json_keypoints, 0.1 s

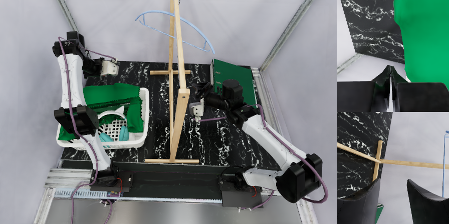R 343 -63 282, 47 82 -33, 35 17 92, 46. L 427 382 266, 37 -27 -89, -93 -1 -38, 1. Camera -135 45 918, 50 0 -87, 3 -100 2
{"right": {"points": [287.3, -161.8, 321.6, 331.9, -68.7, 252.0, 354.9, -57.7, 312.8]}, "left": {"points": [382.8, 413.8, 372.9, 417.1, 381.9, 261.9, 436.8, 382.1, 270.0]}}

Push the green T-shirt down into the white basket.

{"right": {"points": [287.1, -161.6, 321.6, 331.7, -68.5, 252.2, 354.7, -57.6, 312.6]}, "left": {"points": [416.0, 386.7, 345.8, 448.1, 356.9, 233.6, 466.9, 357.7, 240.6]}}
